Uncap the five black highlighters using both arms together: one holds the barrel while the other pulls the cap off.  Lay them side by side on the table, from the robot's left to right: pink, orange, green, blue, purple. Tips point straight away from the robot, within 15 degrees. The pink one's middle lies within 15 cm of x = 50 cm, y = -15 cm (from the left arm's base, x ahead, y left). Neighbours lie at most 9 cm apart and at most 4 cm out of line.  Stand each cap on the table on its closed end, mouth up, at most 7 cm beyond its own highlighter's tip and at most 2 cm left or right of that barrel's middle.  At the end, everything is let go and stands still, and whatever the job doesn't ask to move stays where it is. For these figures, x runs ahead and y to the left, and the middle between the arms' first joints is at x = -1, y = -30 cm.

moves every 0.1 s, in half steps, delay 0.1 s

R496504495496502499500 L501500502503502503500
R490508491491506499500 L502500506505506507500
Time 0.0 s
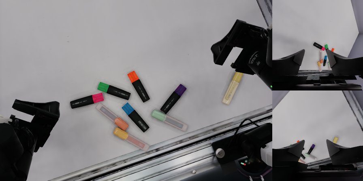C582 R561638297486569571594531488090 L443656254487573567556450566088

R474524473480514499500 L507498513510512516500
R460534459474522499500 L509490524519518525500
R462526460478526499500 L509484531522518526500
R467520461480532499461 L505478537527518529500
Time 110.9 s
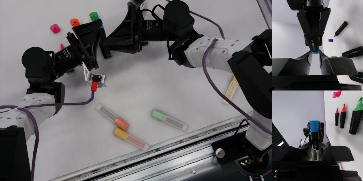C582 R481647303400505499505598482026 L479649316584503555505599487025

R502502495 L498502505
R503500490 L497504510
R507498478 L490506525
R512496468 L484508540
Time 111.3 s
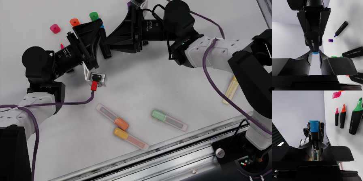C582 R481647303400505500504598482026 L479649316584503554505599487025

R517494452 L478510550
R519490434498492501490 L471510557498494501490
R518484419499486503490 L460508565498488501490
R515482416499484503490 L452506568499486503490
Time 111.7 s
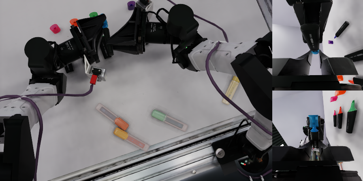C582 R483647300400505502505598482026 L480650323586502551505599487025

R521488446498492501490 L452506545498490501490
R530494470 L453502528498494501490
R531504491502500487490 L438498505493488492490
R530512500506500476490 L428492494488482485490
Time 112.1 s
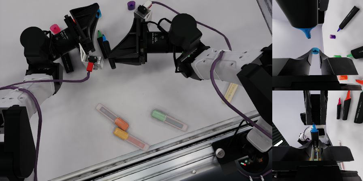C582 R484645293400504498504599484026 L475652329584503554506599486025

R526526514512500462490 L422488490484474474490
R521540522514500450490 L424490483480468469490
R512552528516498443490 L430484482480464462490
R513566525516498437490 L436474487482460462490
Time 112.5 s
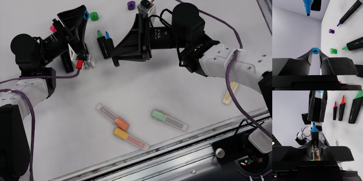C582 R486644296401516498516599493026 L466655328578501563518595476025

R519578523514500433490 L437464491486458460490
R524582521515502429490 L436458493486456460490
R528582518515502429490 L437452495488456460490
R528586518515502429490 L439448494490456461490
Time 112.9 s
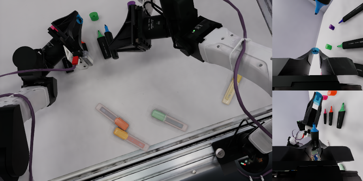C582 R485648303409541502541591507026 L459659327563499577542585467025

R528594513514500427490 L443450495490456461490
R529604511511500424490 L447456494490456461490
R533606509510500422490 L449462495488456460490
R538600512511502424490 L456462495488456460490
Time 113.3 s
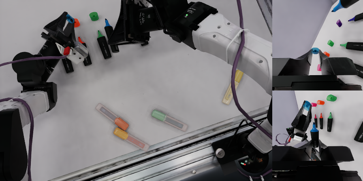C582 R485653307422562508563576517026 L451660327546499589562572468025

R541592513514502425490 L464464494488456460490
R541588515514502425490 L468470494486458460490
R543586514515502424490 L468478492483458459490
R545584514515502424490 L466486493481458460490
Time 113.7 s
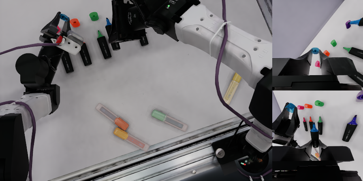C582 R484659311438577515578558523026 L448660328531501595577559475025

R550582514515502424490 L468492492479456459490
R552578515517502422490 L470492494479456459490
R553574513515502424490 L475492494481456460490
R557572510516502426490 L476488498481456460490
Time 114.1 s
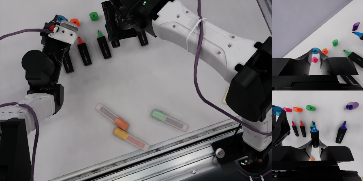C582 R484667316462589525591530530026 L445665327511512599591538486025

R559578498510502439490 L478482504484456461490
R557578494505502449490 L480472509488458462490
R555566493501504461490 L484458510496468472490
R549560493499504468490 L489462510496468470490
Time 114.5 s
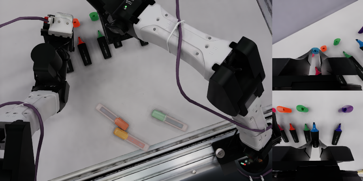C582 R485674317478593530594512531026 L444671327495524597598521499025

R542556492499504475490 L493464511494468470490
R538550488498504477490 L496460512498472475490
R538548487496502478490 L502460512499476479490
R536546487494502479490 L503466508500478481490
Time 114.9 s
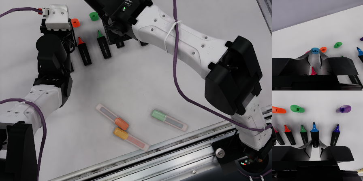C582 R486676317480593532595510531026 L444673328487532594599510511025

R535544485495502480490 L501468508498478484490
R535544485495502480490 L501466510501480485490
R533542486495502480490 L503470509502484489490
R531538487496502482490 L505474509503488490490
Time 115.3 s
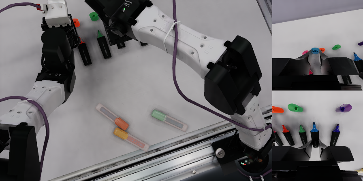C582 R487677317482593531595508531026 L445673329482536591598504518025

R524528489497502486490 L503476508504490494490
R519516489497500491490 L500474506505494496490
R511502494498500494490 L498474505506496500490
R505498496 L496476506506496500490
